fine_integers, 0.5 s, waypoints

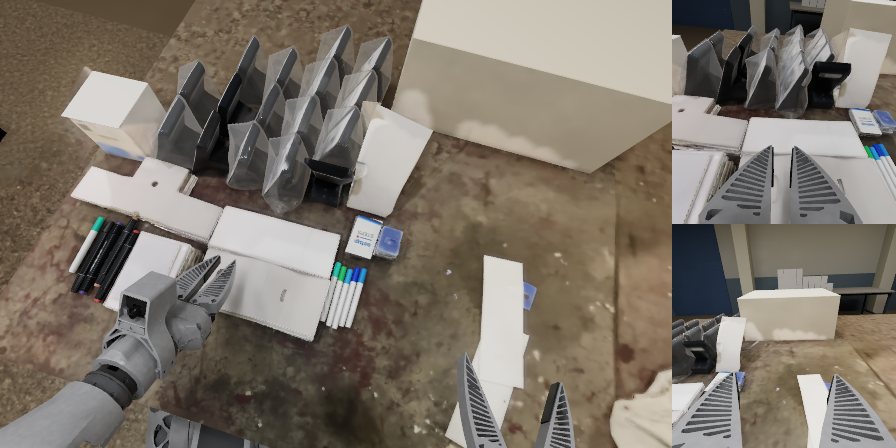R 329 -458 224, 87 -32 -37, -36 -93 -5, 119. L 535 -43 115, 70 -32 -64, -36 -93 7, 23. Camera 386 -205 710, 34 -7 -94, -8 -100 5
32889,-45826,22420,24223,-4861,16560,11896,53508,-4290,11481,26301,-4480,12006,2350

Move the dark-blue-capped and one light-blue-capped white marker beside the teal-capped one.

32890,-45826,22422,24216,-4872,16568,11896,48393,-21538,9871,26344,-4800,11841,2852
